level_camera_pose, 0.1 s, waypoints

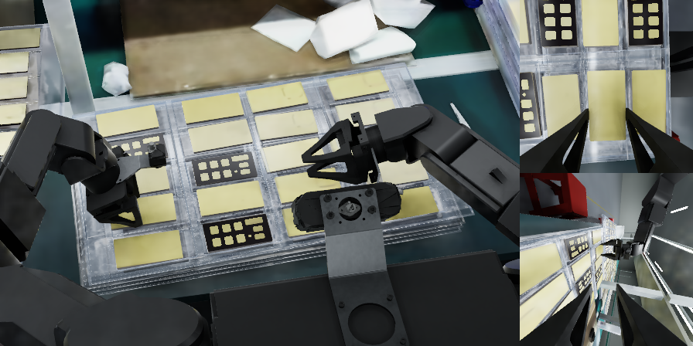R 78 1041 849, -95 26 -16, -26 -97 -4, 35. L -200 1130 832, 40 92 5, 17 -2 -99, 52. Camera 1170, 0 78 62, 100 0 0
R519760462405526484474403496035 L450782458540592505517498401052

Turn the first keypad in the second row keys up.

R519760462405526484475403495036 L456775460538592505518498402047
